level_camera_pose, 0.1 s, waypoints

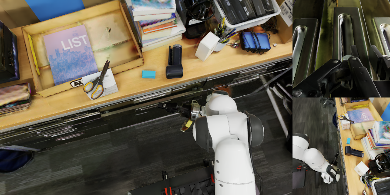R 72 1185 320, -98 -1 19, 1 -100 0, 22. Camera 1340, 0 95 30, 100 0 0
R518796330402499519501400500022

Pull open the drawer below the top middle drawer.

R522795314402499519501400500000
